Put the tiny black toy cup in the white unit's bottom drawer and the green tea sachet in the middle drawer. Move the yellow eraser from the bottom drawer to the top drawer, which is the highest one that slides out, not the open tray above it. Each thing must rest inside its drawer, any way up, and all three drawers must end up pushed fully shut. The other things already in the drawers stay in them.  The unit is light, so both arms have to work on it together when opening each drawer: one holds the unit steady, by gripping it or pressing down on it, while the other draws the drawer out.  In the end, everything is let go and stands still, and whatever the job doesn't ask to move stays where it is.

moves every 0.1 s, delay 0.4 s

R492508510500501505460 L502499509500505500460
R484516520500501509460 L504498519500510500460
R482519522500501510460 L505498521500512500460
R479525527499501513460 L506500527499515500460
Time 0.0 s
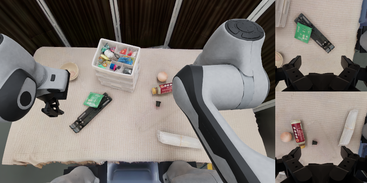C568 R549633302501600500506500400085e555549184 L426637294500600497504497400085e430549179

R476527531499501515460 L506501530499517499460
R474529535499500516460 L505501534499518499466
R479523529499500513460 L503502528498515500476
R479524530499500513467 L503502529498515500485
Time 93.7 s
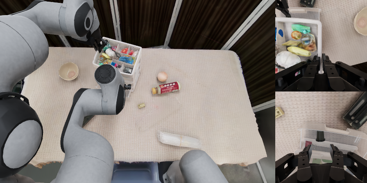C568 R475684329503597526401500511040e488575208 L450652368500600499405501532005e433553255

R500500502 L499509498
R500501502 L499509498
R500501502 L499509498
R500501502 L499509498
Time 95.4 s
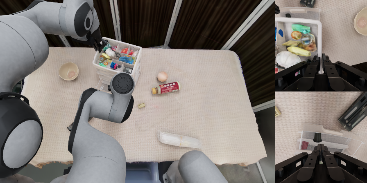C568 R476681324484593533402482501001e498565208 L450652368500600499405501532005e433553255

R490519471496515509499 L499509498
R500527490500516499499 L499509498
R511533508503515489499 L499509498
R518529525505513486499 L499509498
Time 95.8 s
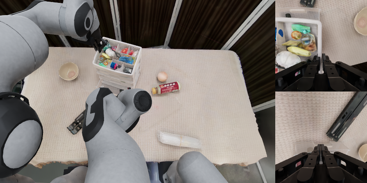C568 R472683311462587531409459506001e510554212 L450652368500600499405501532005e433553255

R518524535507511486499 L499509498
R515516537507507489499 L499509498
R513510535507505492499e471526505 L499509498
R512505536508504494499e475524507 L499509498
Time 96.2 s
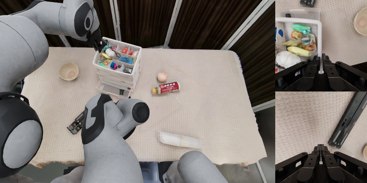C568 R471690306465588533411458519001e507556212 L450652368500600499405501532005e433553255

R511503537508503495499 L499509498
R508502530507503496499 L499509498
R507503528507502497499 L499509498
R507503526507501497499 L499509498
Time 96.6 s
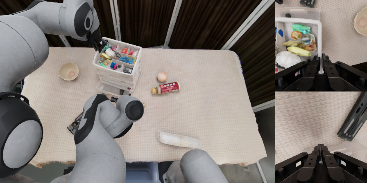C568 R475694315475589539409465522001e497564212 L450652368500600499405501532005e433553255

R507503525507500497499 L499509498
R505503521506500497499 L499509498
R504503520505500498499 L499509498
R504503518504500498499 L499509498
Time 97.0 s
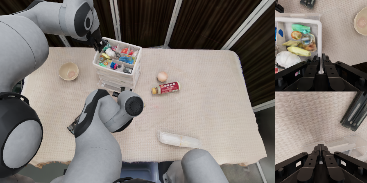C568 R478694322479587544409466523001e493568214 L450652368500600499405501532005e433553255

R504503517504500499499 L499509498
R503503517504499499499 L499509498
R503503516504499499499 L499509498
R503503517504499499499 L499509498
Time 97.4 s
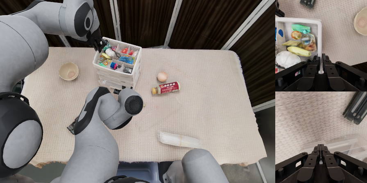C568 R479694327481586547408467523001e491571214 L450652368500600499405501532005e433553255

R503502514503499499499 L499509498
R502502512503499499499 L499509498
R501502509 L499509498
R501502507 L499509498
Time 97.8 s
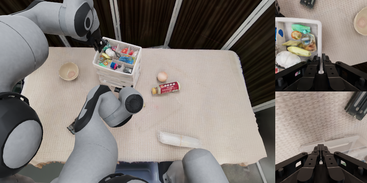C568 R480695330482585549408467523001e489573215 L450652368500600499405501532005e433553255

R500502507 L499509498
R500502506 L499509498
R500501506 L499509498
R500501504 L499509498
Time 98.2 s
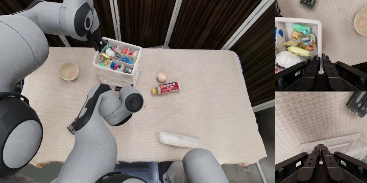C568 R481695331482585550408468522001e488574215 L450652368500600499405501532005e433553255

R500501503 L499509498
R500501503 L499509498
R500501503 L499509498
R500500503 L499509498
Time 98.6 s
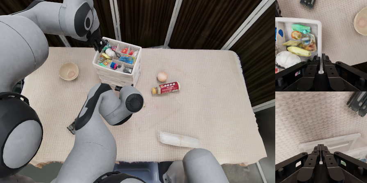C568 R481695332482584551408467521001e487575215 L450652368500600499405501532005e433553255

R500500503 L499509498
R500500503 L499509498
R500500503 L499509498
R500500503 L499509498
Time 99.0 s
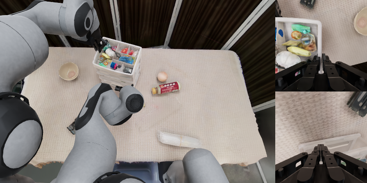C568 R481695332482584551408467521001e487575215 L450652368500600499405501532005e433553255

R500500503 L499509498
R500500503 L499509498
R509499493 L499509498
R518498482 L499509498
R528493474499497498499 L499509498
R537488467496494496499 L499509498
R540481464493488493499 L499509498
R541476461489483491499 L499509498
R542475466487480492499e573429520 L499509498
R543477471486478494499e583427530 L499509498
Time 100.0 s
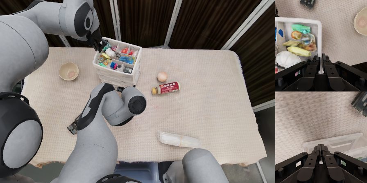C568 R485694331483584552407468519001e488574214 L450652368500600499405501532005e433553255

R533486474488483497499 L499509498
R532491482489483499499 L499509498
R531495488490482499499 L499509498
R530496493491482498499 L499509498
